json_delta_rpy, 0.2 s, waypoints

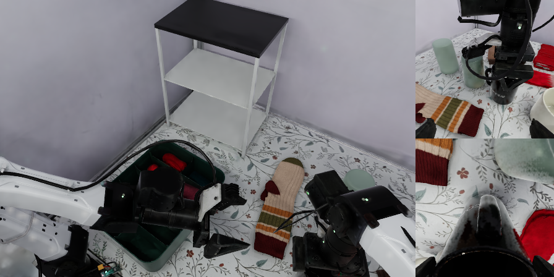R 274 -70 108, 0 -1 -100, 44 -90 1, 95. L 232 104 188, 53 -80 -28, -84 -55 0, 91. Camera -49 -8 755, 56 38 -73, 56 -83 0

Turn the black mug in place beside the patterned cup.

{"right": {"position": {"x": -0.7, "y": -0.8, "z": -13.7}, "rotation": {"roll": -0.2, "pitch": 0.7, "yaw": 0.5}}, "left": {"position": {"x": 0.1, "y": -0.1, "z": 0.4}, "rotation": {"roll": -0.1, "pitch": -0.1, "yaw": 0.0}, "grip": 0.97}}
